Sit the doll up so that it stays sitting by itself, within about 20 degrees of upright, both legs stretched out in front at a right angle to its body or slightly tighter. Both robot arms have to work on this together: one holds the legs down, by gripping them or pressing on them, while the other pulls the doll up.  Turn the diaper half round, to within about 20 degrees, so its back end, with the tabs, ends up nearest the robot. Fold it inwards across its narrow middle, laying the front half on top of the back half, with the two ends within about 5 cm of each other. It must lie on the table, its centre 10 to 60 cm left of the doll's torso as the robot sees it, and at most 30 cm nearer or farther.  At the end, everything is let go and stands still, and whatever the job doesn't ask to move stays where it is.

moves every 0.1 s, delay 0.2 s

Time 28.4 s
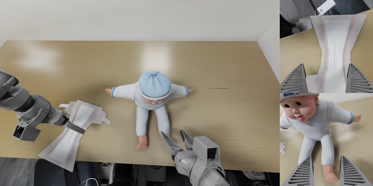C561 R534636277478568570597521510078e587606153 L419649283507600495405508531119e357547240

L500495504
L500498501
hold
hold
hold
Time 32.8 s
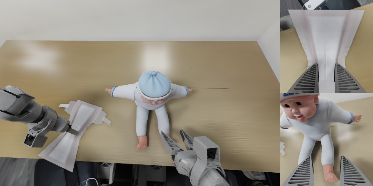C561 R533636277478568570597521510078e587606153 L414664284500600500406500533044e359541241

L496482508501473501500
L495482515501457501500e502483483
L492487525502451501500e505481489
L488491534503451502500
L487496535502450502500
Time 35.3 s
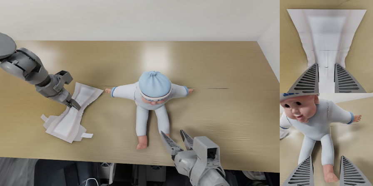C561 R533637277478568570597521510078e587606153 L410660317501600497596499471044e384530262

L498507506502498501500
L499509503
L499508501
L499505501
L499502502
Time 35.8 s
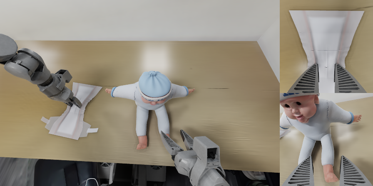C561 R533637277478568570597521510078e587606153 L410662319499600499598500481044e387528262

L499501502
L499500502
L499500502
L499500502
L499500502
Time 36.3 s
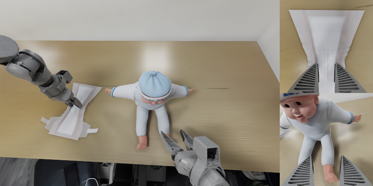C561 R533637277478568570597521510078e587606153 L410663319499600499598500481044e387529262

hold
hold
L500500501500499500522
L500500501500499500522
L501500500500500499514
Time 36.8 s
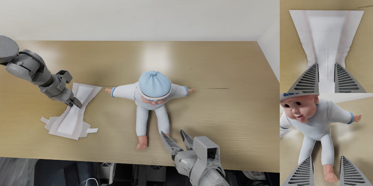C561 R533637277478568570597521510078e587606153 L409663319499600500598501481048e387529262

hold
hold
hold
hold
L501492504500500500532
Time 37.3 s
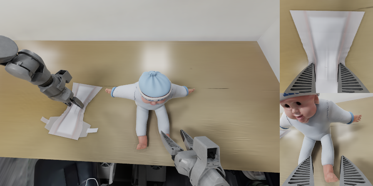C561 R533637277478568570597521510078e587606153 L409663320500600500598500482065e387529262

L501485508500500500532
L505481529500500500540
L508480547500500500527
L507492551499500501515
L505502547
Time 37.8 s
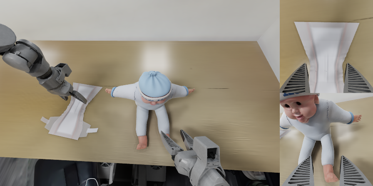C561 R533637277478568570597521510078e587606153 L411656328501600501598499482111e392529265

L503511531
L502515517
L500510506
L501504501
L498501499
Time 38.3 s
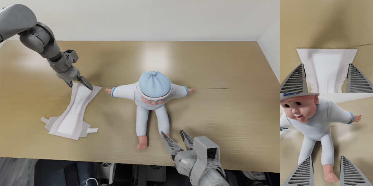C561 R533637277478568570597521510078e587606153 L414656346500600500598500482119e408541278

hold
hold
L498501500
hold
Le495499499
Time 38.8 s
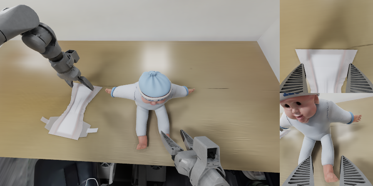C561 R533637277478568570597521510078e587606153 L415657346500600500598500481119e410542279

Le495499499
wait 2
Le495499499
L501505500
L501511499501501500500
L501514500
L501513501
L500510502e507503502
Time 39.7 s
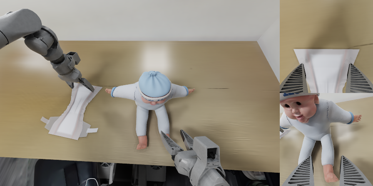C561 R533637277478568570597521510078e587606153 L415660345499600500598501480119e409542279

L499509501e509502503
L503502504
L502501503
L501501503
L501501503
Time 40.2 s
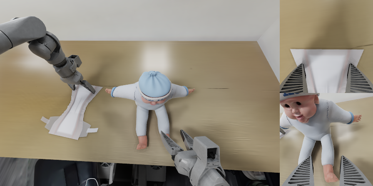C561 R533637277478568570597521510078e587606153 L414664345499600500598500481119e410543279

L500501502500500500495e508500501
L500501502500500500495e508500501
L500501502500501500495
L501500501500501500492
L502500499500500500495
L501500499500500500492
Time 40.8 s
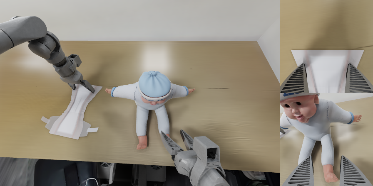C561 R533637277478568570597521510078e587606153 L414664346500600500598500480112e411543279

L500500500500500500492
L500500500500500500495
L500501499500500500495
L500501500500500500506
hold
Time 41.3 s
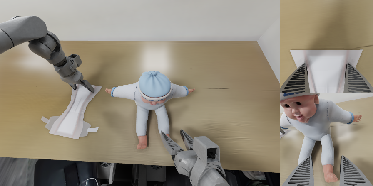C561 R533637277478568570597521510078e587606153 L415664346500600500598500480106e411542279

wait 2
L500495500501500499500
L500489501503500499500
L500475504507500499500
L501463507511499498500
L502449513515499497500
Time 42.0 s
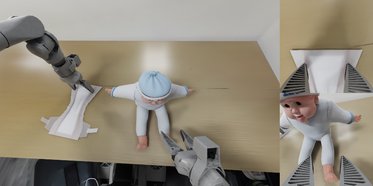C561 R533637277478568570597521510078e587606153 L415662345500600502598500480106e408539277

L503441519517500497500
L506440531517500497500
L506442541516499497500
L502456514516499497500
L496468482516500497500e437490441
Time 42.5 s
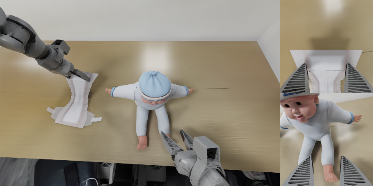C561 R533637277478568570597521510078e587606153 L416638353505597525598500480106e395523261

L497481470513500497500e434502442
L500489475510500496500
L499498479508500497500
L500500482507500498500
L500504483505500498500
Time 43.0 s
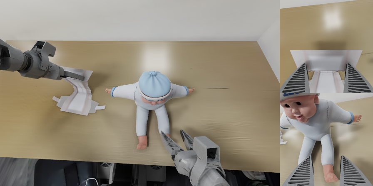C561 R533637277478568570597521510078e587606153 L414630345508589544598501480106e373522241

L500508484503500498500e473527482
L500513486e476529488
L500519485
L499516487
L500507493
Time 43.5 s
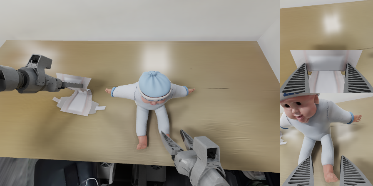C561 R533637277478568570597521510078e587606153 L413635337509587549598501480106e361532232

L500501498501499500515
L500499500501499500515
L501498501501500500510
L501498501
L500498502
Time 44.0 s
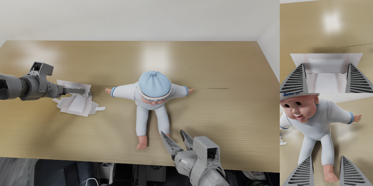C561 R533637277478568570597521510078e587606153 L412639333509587549598501480118e357536230

L500499502
hold
L500488501497500500500
L500477500494500500500
L498470499489500502500
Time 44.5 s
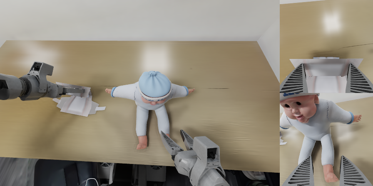C561 R533637277478568570597521510078e587606153 L412638334510587549598500480119e359534231

L498468498485500504500
L496475499488500504495e536472526
L497485499492501503495e524486519
L497497498495500502492
L500500498498500501492
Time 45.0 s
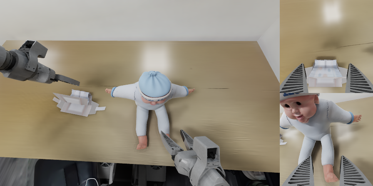C561 R533637277478568570597521510078e587606153 L413623334507594533598500481115e373519238

L501501498499501500492
L500501498499501500492
L500501499499500500492
L500501499500500500492
L500501499500500500492
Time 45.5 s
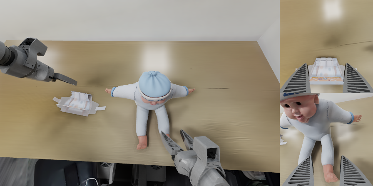C561 R533637277478568570597521510078e587606153 L412622334506595530598500480099e376518240

L499500500500500500492
L499500501500500500495
hold
hold
hold
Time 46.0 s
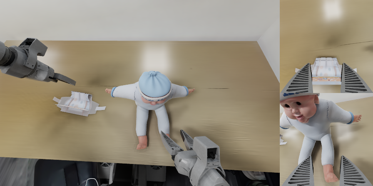C561 R533637277478568570597521510078e587606153 L412622334506595530598500481085e376518240

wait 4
L500521505497500501464
L501542511494501501464
L498558495492500502460
L495563478492500502468
L494551466492500501478e481524505
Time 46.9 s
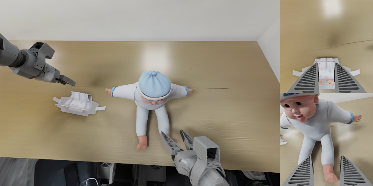C561 R533637277478568570597521510078e587606153 L412632335505597526598500479039e377521246

L494539460492499501500e479522498
L495528459492499500500
L495521462493499500500
L495516468494500501500
L496514472495500501500
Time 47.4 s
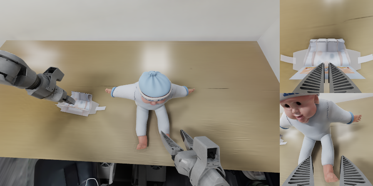C561 R533637277478568570597521510078e587606153 L409654318502599512598500479011e371530249

L498500483
L500486493
L500464504502500500537
L500449511504500499537e512472482
L501450518506500499540e515471484
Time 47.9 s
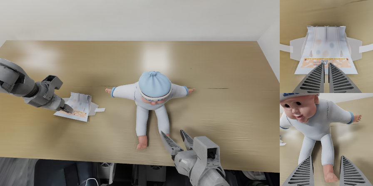C561 R533637277478568570597521510078e587606153 L407654309502600507598500479019e370529246

L502456521506500500540
L501476512504500500529
L501491505502500500512
hold
hold
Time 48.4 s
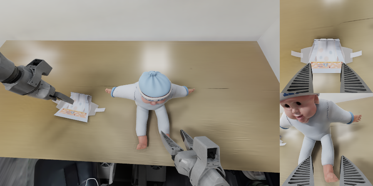C561 R533637277478568570597521510078e587606153 L408636315503599514598500479083e374520241

hold
hold
hold
hold
hold
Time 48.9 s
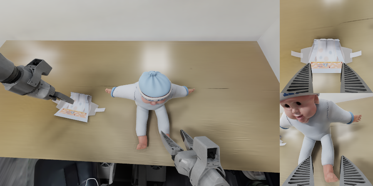C561 R533637277478568570597521510078e587606153 L408636315503599514598500479083e374520240

hold
hold
hold
hold
hold
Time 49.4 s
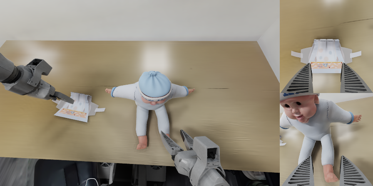C561 R533637277478568570597521510078e587606153 L408636315503599514598500479083e374520240

hold
hold
hold
hold
hold
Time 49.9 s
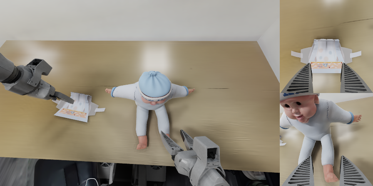C561 R533637277478568570597521510078e587606153 L408636315503599514598500479083e374520240

done
